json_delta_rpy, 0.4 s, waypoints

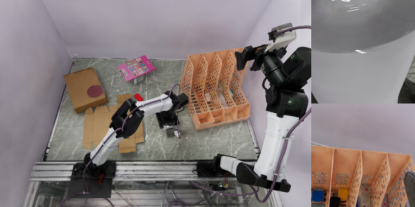R 318 -312 518, 98 19 -2, 19 -96 21, 91. L 292 -46 14, -2 3 -100, -24 97 3, 58. Camera -168 49 949, 51 -4 -86, -1 -100 4

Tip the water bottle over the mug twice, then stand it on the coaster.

{"right": {"position": {"x": 0.0, "y": 0.0, "z": 0.1}}, "left": {"position": {"x": 7.1, "y": 11.8, "z": 51.7}, "rotation": {"roll": -4.5, "pitch": -0.3, "yaw": 4.9}, "grip": 0.19}}
